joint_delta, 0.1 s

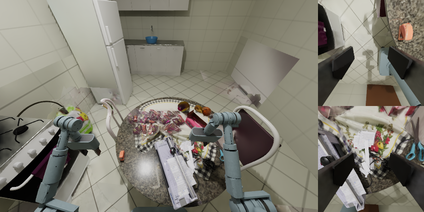R joints 141 -94 -92 -96 -4 120 5, 527 -256 160, 17 -1 -99, -7 -100 0, 74. L joints -120 -89 102 -118 -5 129 -15, 473 410 152, 2 0 -100, 0 -100 0, 73. Base. Head 0 42. Camera 169 -1 812, 74 0 -67, 0 -100 0

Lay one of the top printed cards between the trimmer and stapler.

R500500500500500500500498 L500500500500500500500498 B510500500
